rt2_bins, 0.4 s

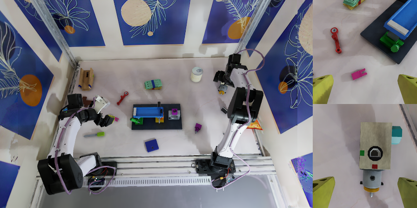R 477 -431 96, 41 -15 -90, -39 -92 -2, 81. L 262 248 143, 47 -55 -69, -75 -66 1, 85. Camera -169 -15 949, 51 1 -86, -2 -100 -2

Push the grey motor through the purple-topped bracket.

0 128 128 127 128 129 127 31 129 128 128 127 127 128 20
